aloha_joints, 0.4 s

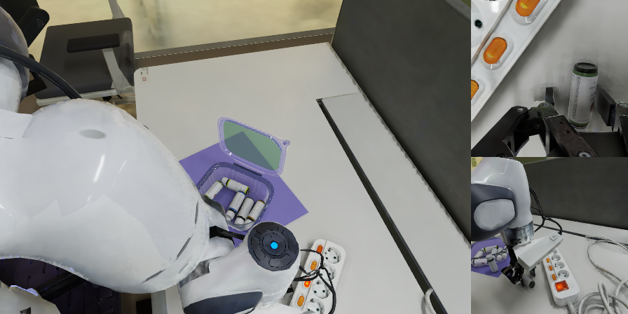R joints -26 28 17 -143 -15 167 -85, 447 -33 14, -1 6 -100, -100 5 1, 44. Camera 358 -225 779, 15 60 -78, 97 -24 0
[-0.454, 0.487, 0.295, -2.495, -0.260, 2.923, -1.484, 0.53]

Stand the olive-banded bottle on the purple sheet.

[0.182, 0.441, -0.167, -2.452, -0.631, 2.786, -0.906, 0.53]
